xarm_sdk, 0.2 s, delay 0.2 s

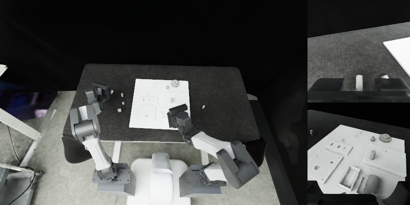R 319 -82 67, 82 31 -49, 36 -93 2, 49. L 493 335 39, 87 -25 -43, -28 -96 -2, 12. Camera -122 18 969, 52 2 -85, 3 -100 -1
right.set_servo_cartesian([319.5, -82.2, 66.9, 178.1, -60.9, 22.8])
right.set_gripper_position(563)
left.set_servo_cartesian([493.3, 334.7, 39.1, -177.8, -64.3, -18.4])
left.set_gripper_position(137)

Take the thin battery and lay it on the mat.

right.set_servo_cartesian([308.2, -98.2, 64.6, 180.9, -62.1, 4.1])
right.set_gripper_position(573)
left.set_servo_cartesian([481.4, 339.6, 11.5, -181.3, -61.2, -13.7])
left.set_gripper_position(0)
